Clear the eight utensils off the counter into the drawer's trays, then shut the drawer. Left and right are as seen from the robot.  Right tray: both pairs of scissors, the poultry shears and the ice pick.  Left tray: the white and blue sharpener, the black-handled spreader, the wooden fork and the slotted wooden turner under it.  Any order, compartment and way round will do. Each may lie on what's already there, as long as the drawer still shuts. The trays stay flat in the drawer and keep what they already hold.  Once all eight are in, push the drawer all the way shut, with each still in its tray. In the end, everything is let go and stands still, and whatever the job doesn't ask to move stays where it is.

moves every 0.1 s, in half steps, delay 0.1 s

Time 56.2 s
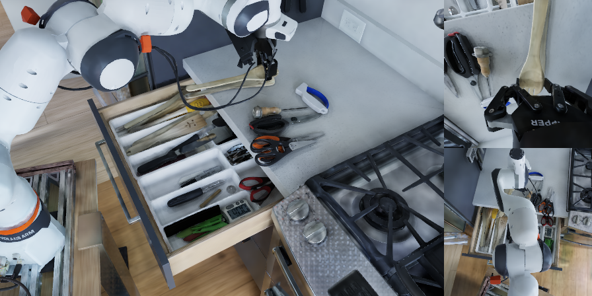C549 R531685491508599514469489594065e435598405

R483488492502500506490
R486484497
R490486499
R494494499
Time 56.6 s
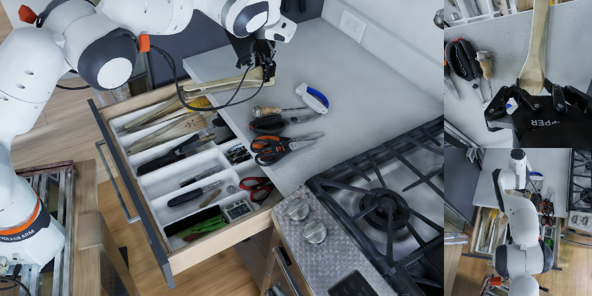C549 R529683490506599515470488595065e435597404

hold
R501504502
R504506502
R504504502
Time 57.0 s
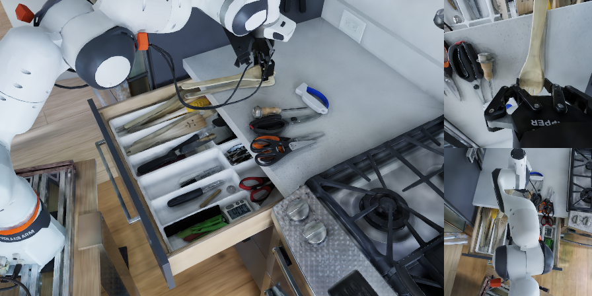C549 R528683490506599514470488595065e434596404

R505502504
R505502504
R505502504
R505502504
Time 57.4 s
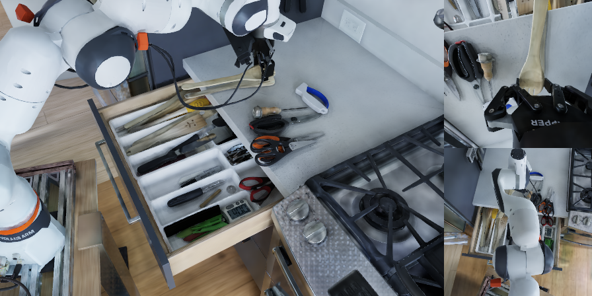C549 R528683490506599514469488594065e434596403

R505502504
R505502504
R483504489500498500490
R462504475500496500490
R439506459500494500490
R420500445501492497490
R407494437501492497490
